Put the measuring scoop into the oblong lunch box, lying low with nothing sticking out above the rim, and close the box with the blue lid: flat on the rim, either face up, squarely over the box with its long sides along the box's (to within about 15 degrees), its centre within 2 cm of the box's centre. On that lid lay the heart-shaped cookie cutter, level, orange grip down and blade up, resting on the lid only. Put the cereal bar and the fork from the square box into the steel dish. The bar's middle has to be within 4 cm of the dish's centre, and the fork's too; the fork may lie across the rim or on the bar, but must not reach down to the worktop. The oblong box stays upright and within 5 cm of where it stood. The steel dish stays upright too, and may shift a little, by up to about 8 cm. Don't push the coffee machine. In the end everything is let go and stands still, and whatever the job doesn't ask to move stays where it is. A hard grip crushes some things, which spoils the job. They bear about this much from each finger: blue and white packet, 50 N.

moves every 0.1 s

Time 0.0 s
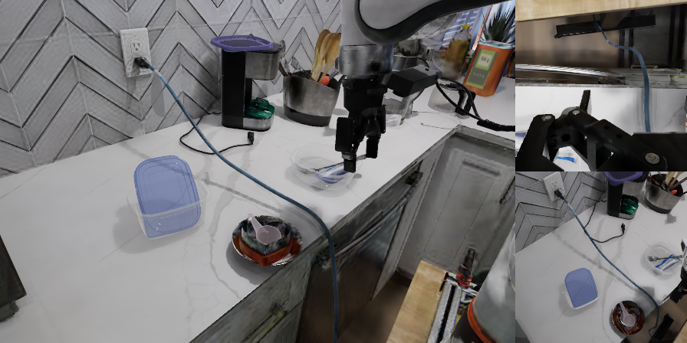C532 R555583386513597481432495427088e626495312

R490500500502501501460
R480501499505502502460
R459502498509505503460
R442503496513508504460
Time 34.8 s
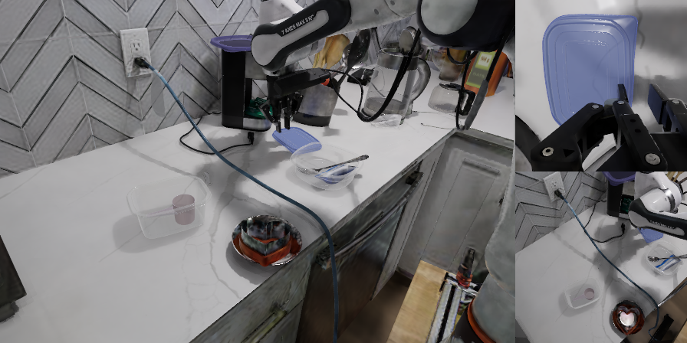C532 R526604475516598508413517453027e578507372

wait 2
R499501501
R499501501
R499501501
R499501501
R500510502
R501519502
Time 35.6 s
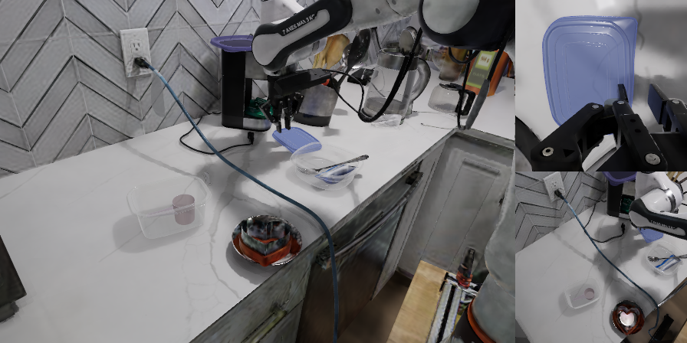C532 R526605475515599508413517454027e578507372

R502527503500499500500
R504532504
R504529504
R503524505
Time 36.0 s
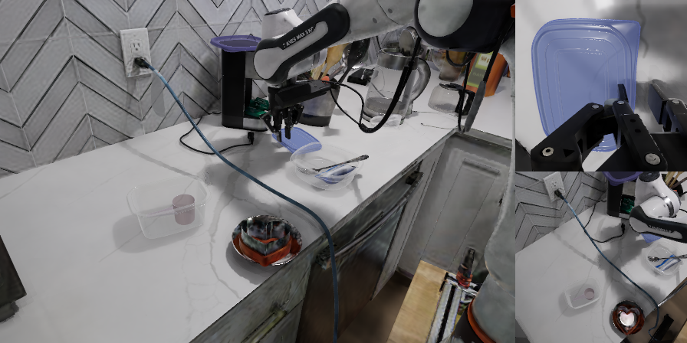C532 R527613475515599507413516453027e578508373

R502517505
R501512505
R501509505
R501507505
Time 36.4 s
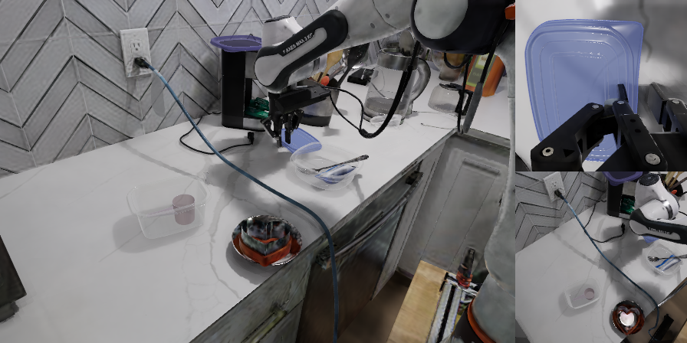C532 R527616475515599507413516453027e578509374

R501506504
R501505504
R501504504
R501504504
R501504504501499499473
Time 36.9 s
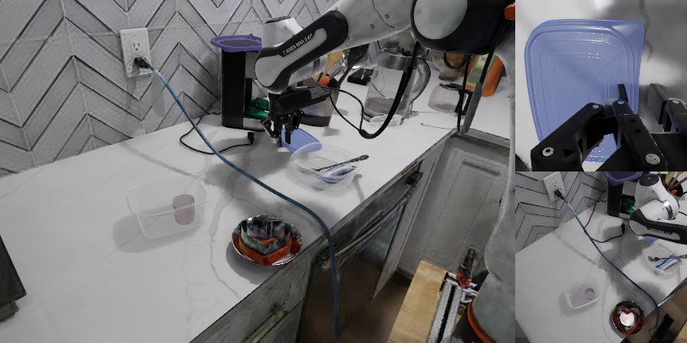C532 R527616475514599507413516453026e577509374

R501504504501499499473
R501504504500499499477
R501503503500499499486
R501504502500499499490
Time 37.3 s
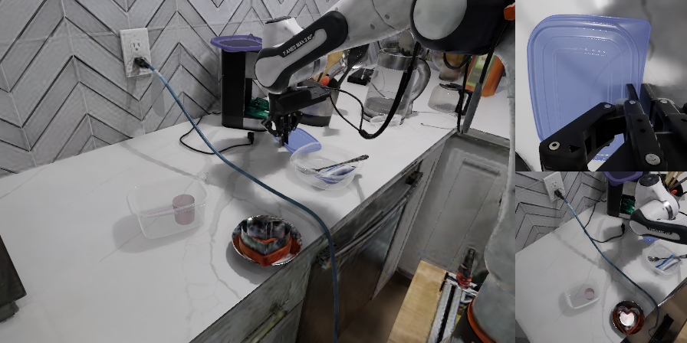C532 R527616476514599508413517453010e577509374

R501504502500499499490
R500503502500499499490
R500504501
R500504501
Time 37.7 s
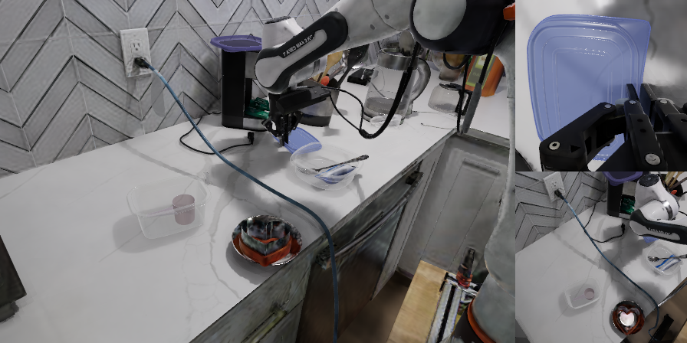C532 R528616476515599509414517453010e577509374

R500504500
R500503500
R500503500
R500503500
R499503500
R500503500
R500503500
R499503500
R499503500
R499503500
R499503500
R499503499
R499503499
R499503499
R499503499
R499493499
R499483499
R499462497
R499442494
R496427474499494500490
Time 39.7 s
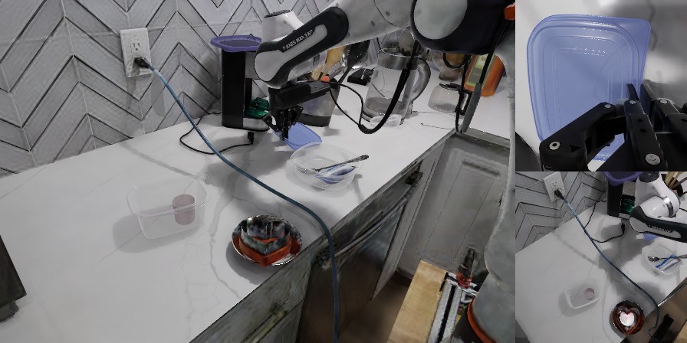C532 R527613478515598509413518453010e578509374

R493420452498488500490
R490421431498483500490
R490426417498481500490
R490435408498480500490
